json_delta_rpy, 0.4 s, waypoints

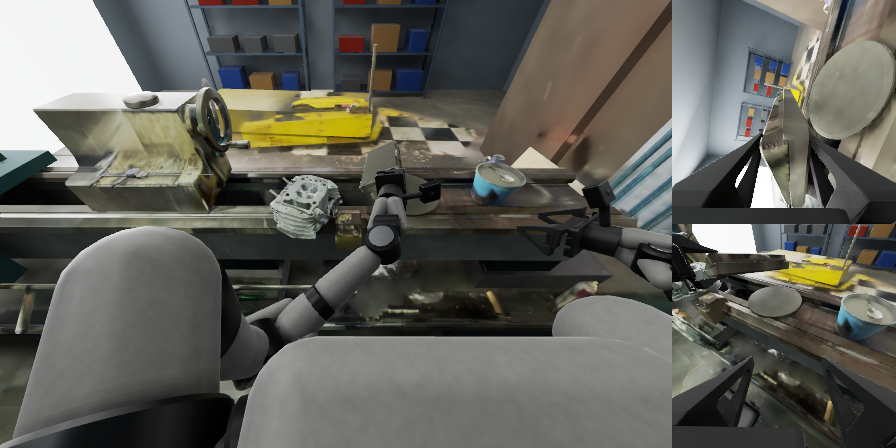R 435 -400 139, 79 45 -42, 50 -87 0, 86. L 580 -97 161, 94 -29 -16, -22 -22 -95, 52. Base. Camera 64 59 518, 70 0 -72, 0 -100 0

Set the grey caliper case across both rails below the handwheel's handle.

{"right": {"position": {"x": 0.1, "y": -0.1, "z": 0.0}, "rotation": {"roll": -0.1, "pitch": 0.0, "yaw": 0.0}, "grip": 0.96}, "left": {"position": {"x": 25.3, "y": 137.4, "z": 63.3}, "rotation": {"roll": -7.9, "pitch": 7.0, "yaw": -4.1}, "grip": 0.12}}
